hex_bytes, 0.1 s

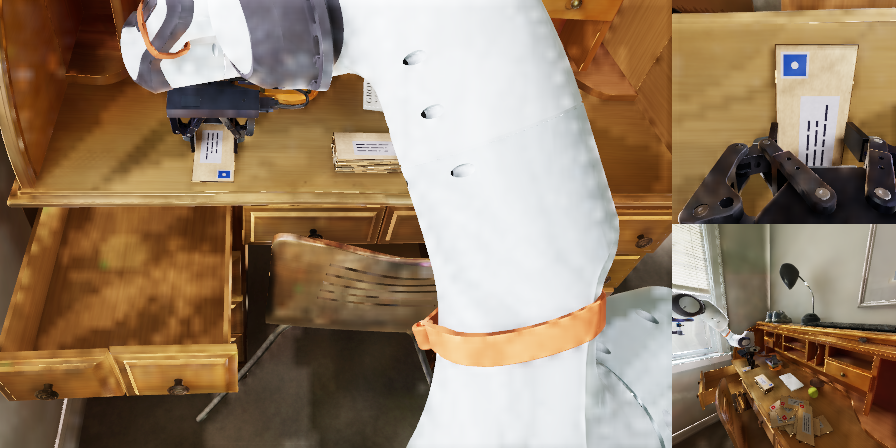R -133 706 751, 0 100 0, -100 0 -9, 69. Camera 713, 9 76 64, 99 -11 0

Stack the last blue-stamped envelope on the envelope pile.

8007E27608008008008B4
